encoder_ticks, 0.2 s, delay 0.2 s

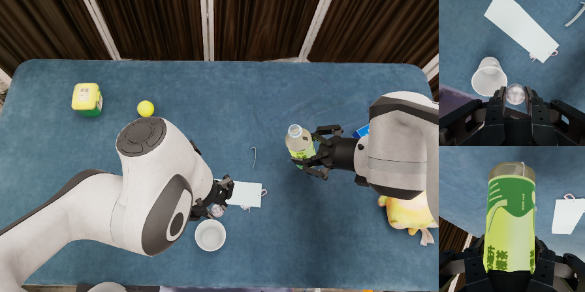R joints -14 -1 3 -152 76 131 -15, 439 -205 137, 30 69 -66, -95 29 -12, 55. L joints -21 -30 -17 -164 -38 135 -92, 255 -2 189, -9 -29 -95, 61 -77 18, 25. Camera 137 -21 859, 37 3 -93, 10 -99 0
1891,2038,2076,322,2911,3535,1875,55,1804,1711,1851,182,1621,3588,999,25

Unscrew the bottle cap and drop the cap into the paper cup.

1835,2041,2013,238,3166,3447,1756,16,1806,1782,1771,162,1658,3593,929,0
